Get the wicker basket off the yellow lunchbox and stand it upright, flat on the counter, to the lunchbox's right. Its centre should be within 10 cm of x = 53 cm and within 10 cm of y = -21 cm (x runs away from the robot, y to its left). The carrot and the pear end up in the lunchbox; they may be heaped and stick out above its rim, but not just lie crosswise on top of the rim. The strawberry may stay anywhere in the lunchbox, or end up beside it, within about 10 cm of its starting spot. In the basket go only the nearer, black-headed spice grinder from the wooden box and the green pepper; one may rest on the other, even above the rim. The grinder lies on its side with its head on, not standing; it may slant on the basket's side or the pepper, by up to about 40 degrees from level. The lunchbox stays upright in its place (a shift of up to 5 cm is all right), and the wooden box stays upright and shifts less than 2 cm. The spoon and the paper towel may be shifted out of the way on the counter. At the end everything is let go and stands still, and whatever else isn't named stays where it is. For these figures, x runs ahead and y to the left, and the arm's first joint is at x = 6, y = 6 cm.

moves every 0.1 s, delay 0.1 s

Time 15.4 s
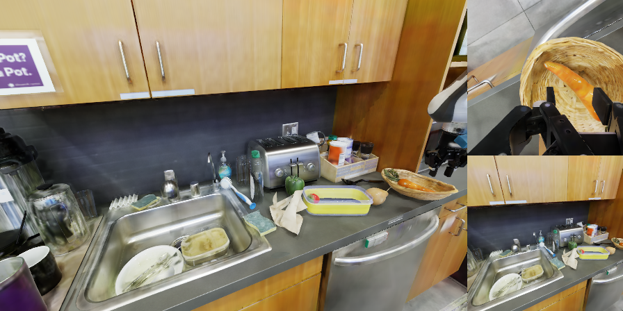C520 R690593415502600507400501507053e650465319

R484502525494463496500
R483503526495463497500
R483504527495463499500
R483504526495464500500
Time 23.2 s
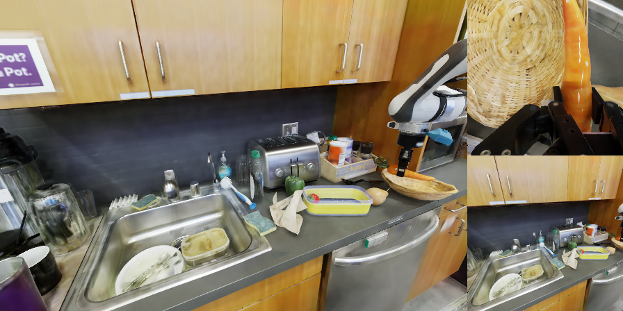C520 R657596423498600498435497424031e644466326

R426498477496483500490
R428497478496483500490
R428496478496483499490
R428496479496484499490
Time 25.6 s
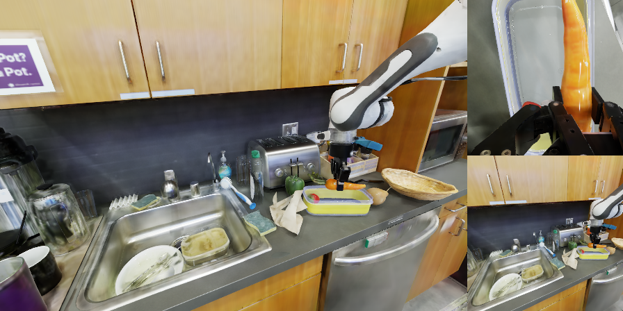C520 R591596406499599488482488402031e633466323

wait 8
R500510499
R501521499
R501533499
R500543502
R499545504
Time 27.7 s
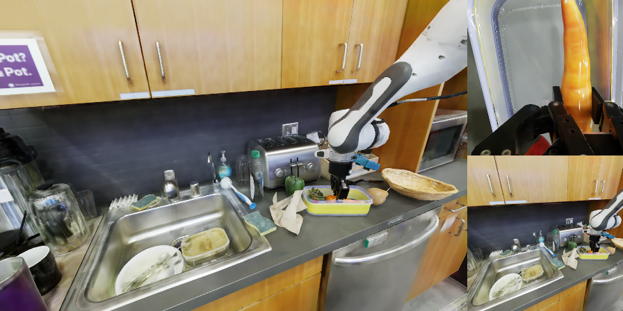C520 R592613404500599487481487403031e627469333

R497507505501498501510
R498506504501498501510
R498505503501499500505
R499503502
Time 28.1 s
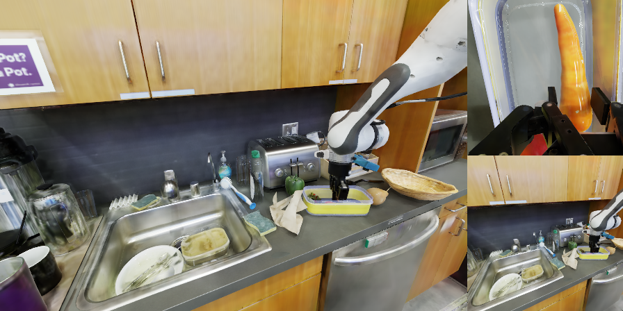C520 R592615405499599488482488402041e627470333

R499501501
hold
hold
hold
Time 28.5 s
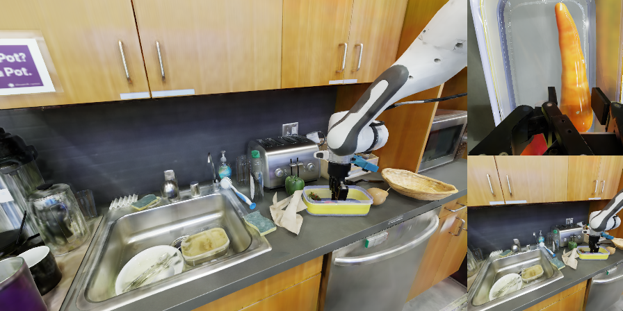C520 R592615405499599488483488402041e627470334

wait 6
R501488500
R501477500
R502456500
R504438499
R524436501502493500540
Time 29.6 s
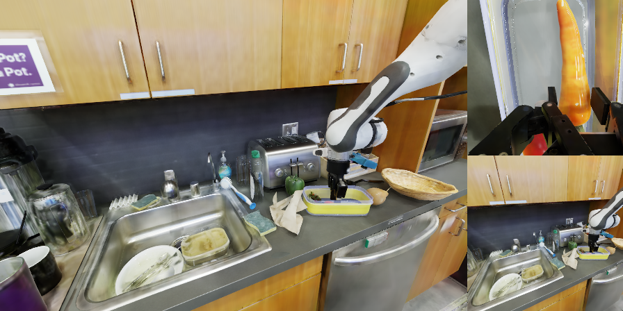C520 R590609407499599488484488402041e629468330

R544442503503487500540
R565459505504480500540
R577475505505476501535
R580486503505474501527
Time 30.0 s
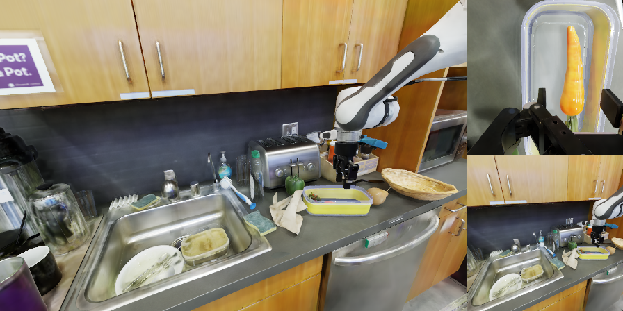C520 R604595411500600492499492400069e636465322

R579490502505473501518
R569491503506474501510
R560492503506476502500
R544493501506481502500
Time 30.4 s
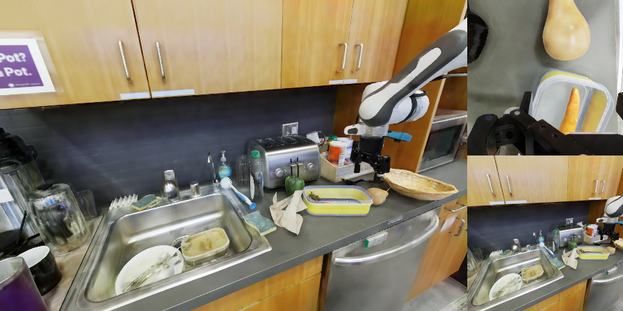C520 R626593414501600496523496403087e641464318

R533494499505485501500
R518495497504490501500
R509495496503494501500
R504496495502496501500
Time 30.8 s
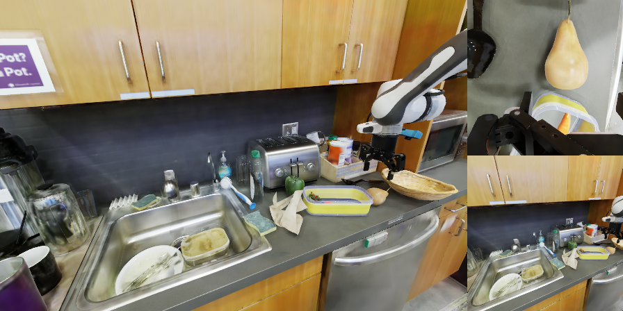C520 R633593415500600498534498406087e643464316

R503496495502497500500
R504496495
R503496495
R503496495
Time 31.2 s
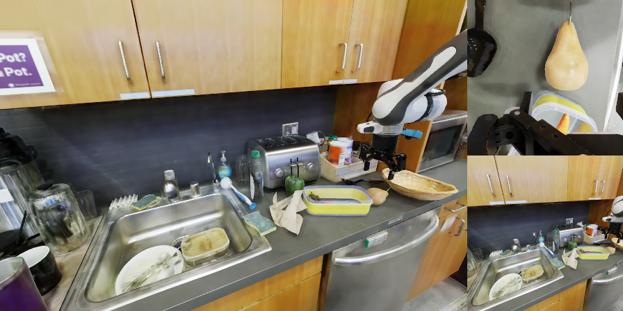C520 R633592415501600499535499406087e644464315

R502497496
R501498497
hold
hold
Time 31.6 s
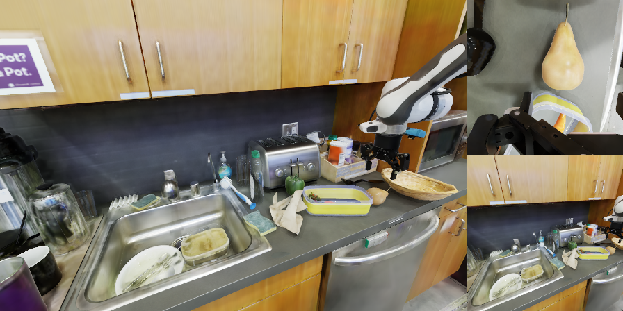C520 R634591414500600500536500407087e645464313

R499501501
R499501502
R499501502
R499501502
R499501502
R499501502
R500501502
R500501502
R500501502
R500501502
R500501502
R500501502
hold
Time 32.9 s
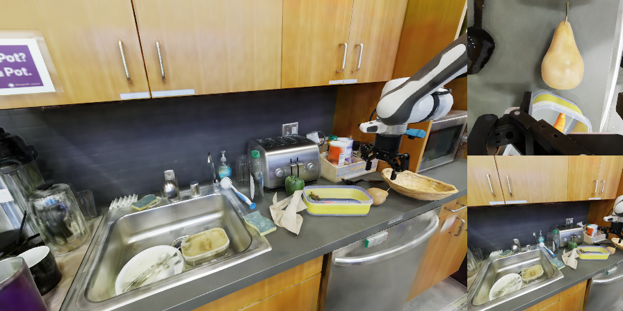C520 R634592414500600500536500407087e645464313

hold
hold
hold
hold
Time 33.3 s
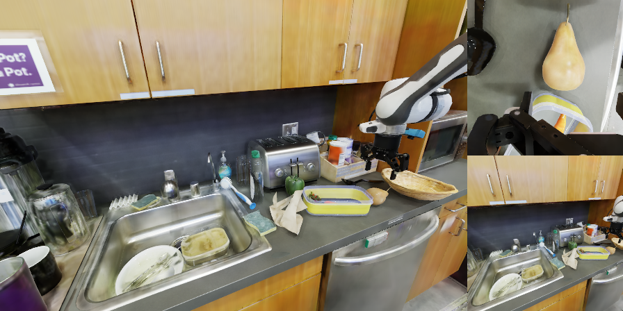C520 R634592414501600500536500407087e644464314

hold
R500510500
R500520500
R501535499499499501500
R501547498
R500550497
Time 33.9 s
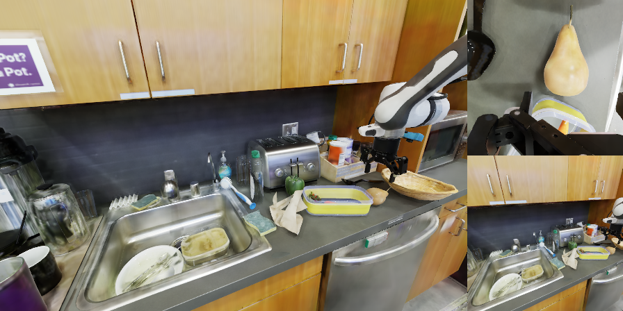C520 R635598415501600501536500407087e643465319

R499548498
R499541498
R498535498
R498530498
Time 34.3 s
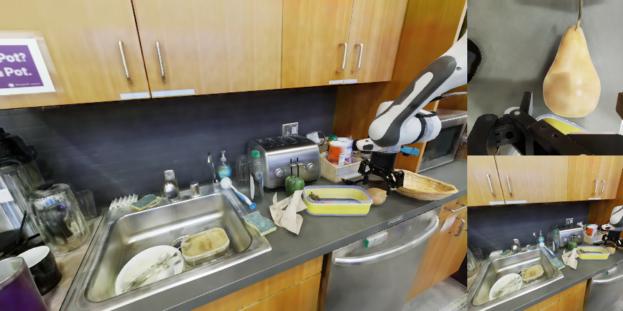C520 R635611415501600500537499407087e639467329

R498526497
R498518497
R497511497
R497505497
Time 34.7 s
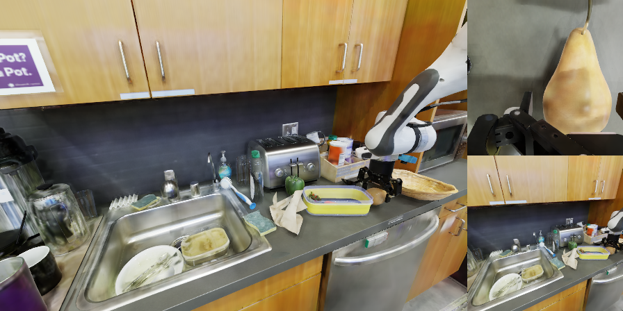C520 R635618415502600499537499407087e636469334

R496501498
R496500498
R496500498
R497500498501499501460
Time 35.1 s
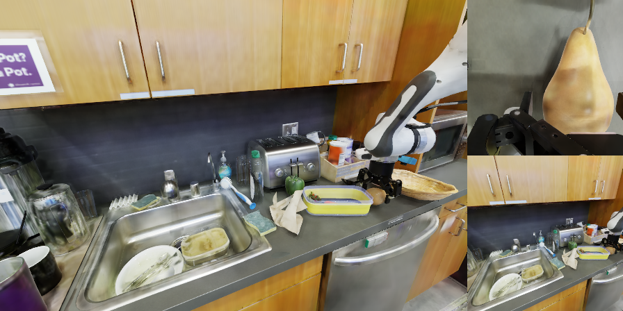C520 R635618415500600499537499407087e636469335

R499500498501499500460
R500500497500500500460
R501500497500500500460
R502499498500500500460
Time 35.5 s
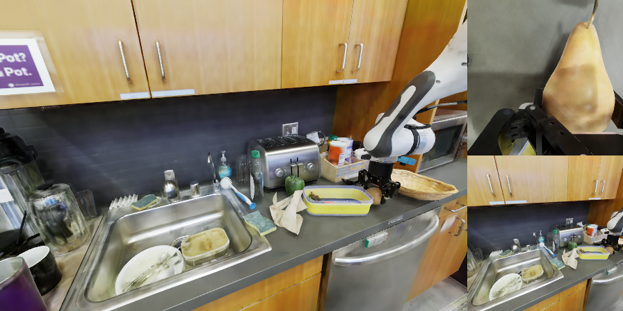C520 R634618415500600500538500407061e636469335

R502500498500500500460
R502500498500500500460
R502500498500500500460
R502500498
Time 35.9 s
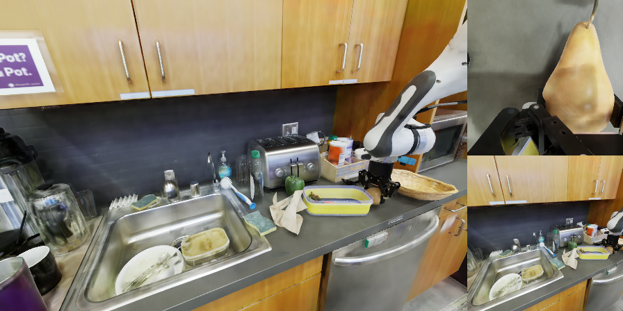C520 R634618415500600500538500407061e636469334

R502500498
R501500498
hold
hold
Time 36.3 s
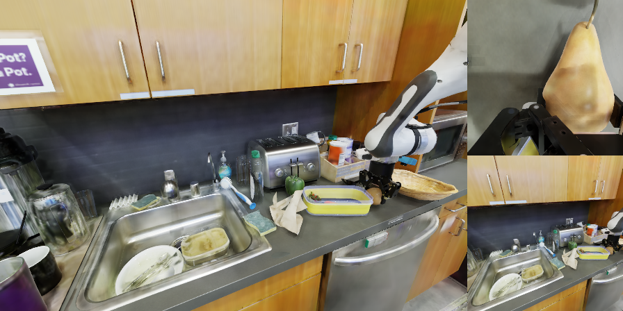C520 R634618414500600500537500407061e636469334

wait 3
R499488498
R499477496
R498456493
R498437491
R489426489500505500490
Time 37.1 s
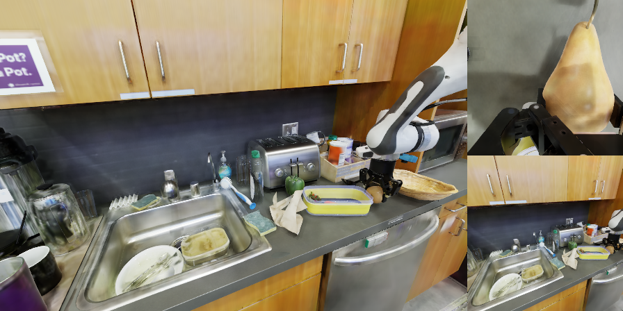C520 R634611413500600499540499408061e639467327

R481422487500509500490
R460443489499516500490
R443464492498521499490
R430485495497525499490
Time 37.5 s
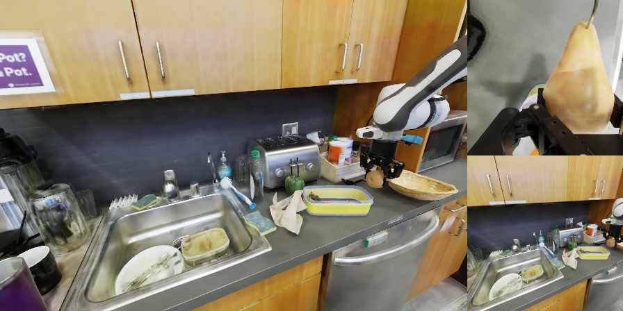C520 R625593410499600500530500404061e643464314

R423498499496527499490
R425503502495526499490
R430504505495525499490
R445504507495521499490
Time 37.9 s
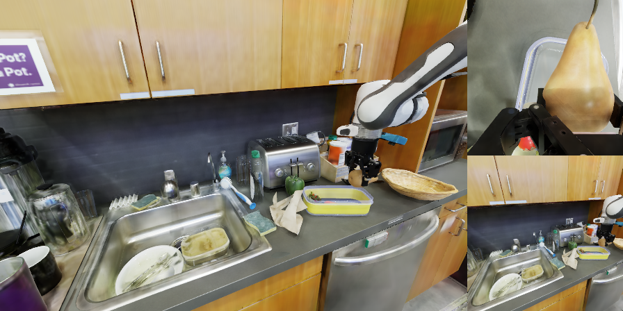C520 R605593407500600498507498400061e640464314

R456503508496517500490
R472502508497512500490
R482500507497508500490
R488499506497506500490
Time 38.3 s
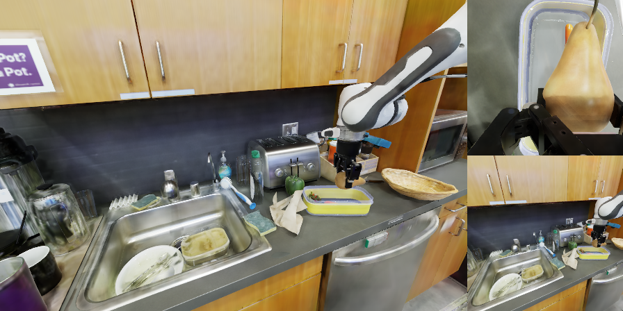C520 R596594408500600497496497400061e637465318

R489498505497504500490
R490498504498504500490
R490498504498504501490
R491499504498503500490
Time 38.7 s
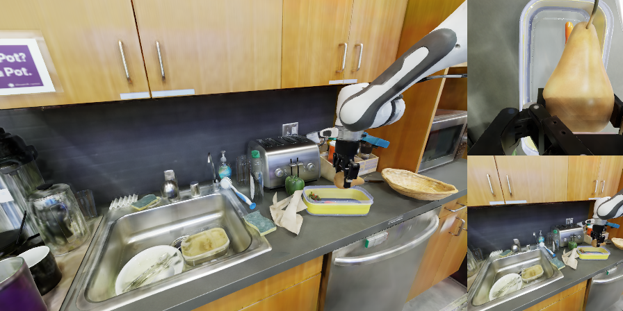C520 R595594408500600496494496400061e636465319

R494500503
R498500502
hold
hold
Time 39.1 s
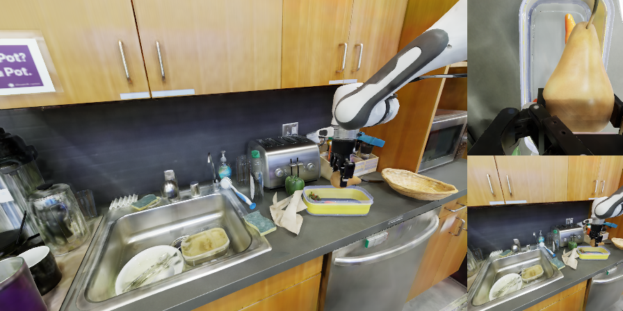C520 R593594409500600494492494400061e635465320

hold
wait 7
R501510499
R501520498
R501532499
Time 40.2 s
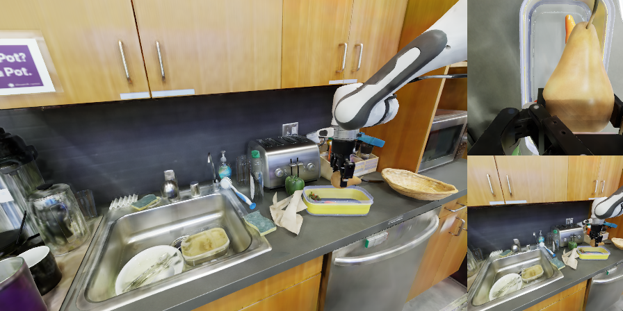C520 R594594409500600494492494401061e634465322

R500542501
R499543503
R498541504
R498535505
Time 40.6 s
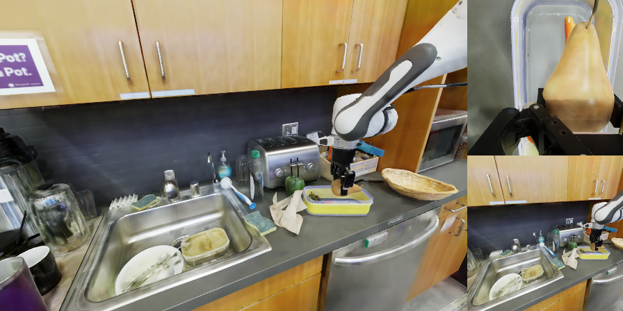C520 R594604408501600493491494401061e632467326

R498531505
R498522504502498502490
R498515504502498502490
R498510503501498502490
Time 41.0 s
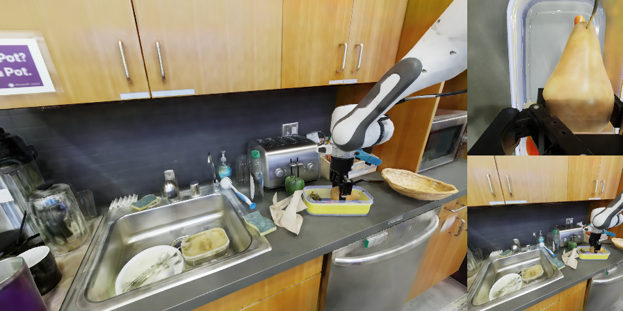C520 R594611408501600494491494401061e629468330

R498507503
R499506503501498501514
R499506503502498501509
R499505503501498501509
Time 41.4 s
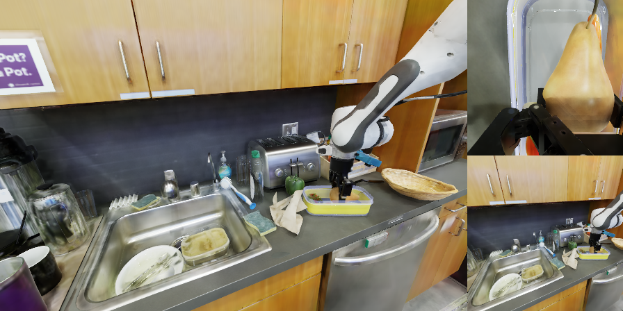C520 R594611409500600494492494401066e629468331

R500504501
R500503500
hold
hold
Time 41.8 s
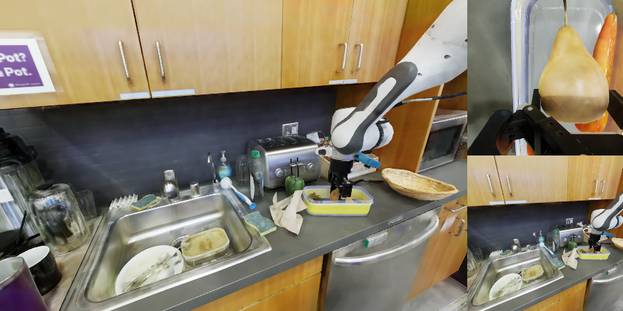C520 R594612409499600495493495400070e628469332

hold
hold
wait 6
R500486500
R500473500
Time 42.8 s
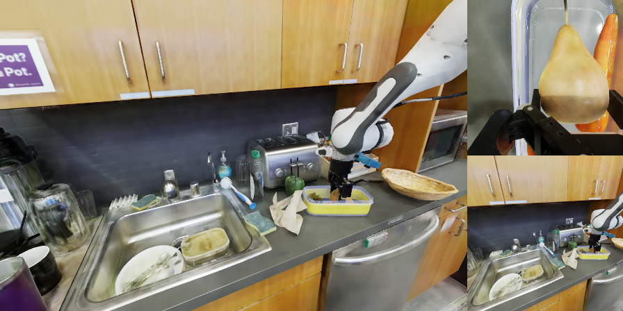C520 R594612409499600495493494400070e629468331

R505452504502501502506
R510434507503503503506
R527437520508507511505
R543447531512511517500
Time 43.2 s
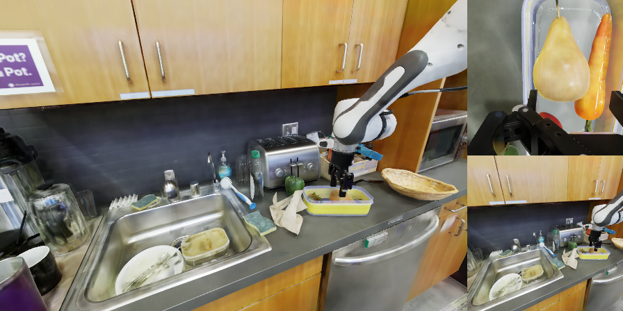C520 R595600413495600498491498400076e633466325

R556462538514514522500
R562474541516516523500
R558481540516517522500
R552484539516517520500
